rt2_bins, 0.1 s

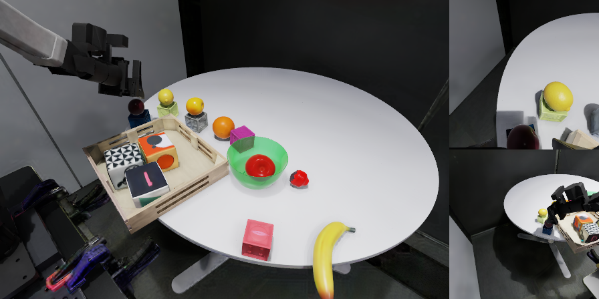R 418 242 128, 72 42 -55, 51 -86 1, 74. Camera 126 -430 484, 55 52 -65, 68 -73 0

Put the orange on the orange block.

0 131 118 131 122 127 130 0
